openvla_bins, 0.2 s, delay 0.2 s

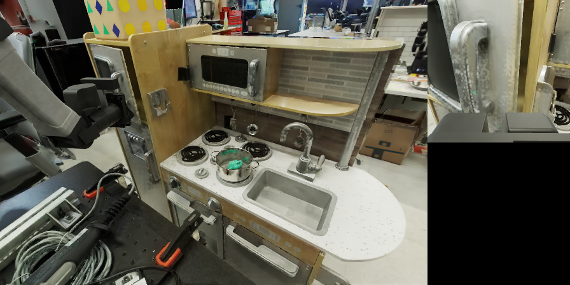R -277 -90 698, 16 -47 87, 99 7 -15, 0. Camera 580, -4 -84 -54

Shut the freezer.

132 126 131 127 126 128 0
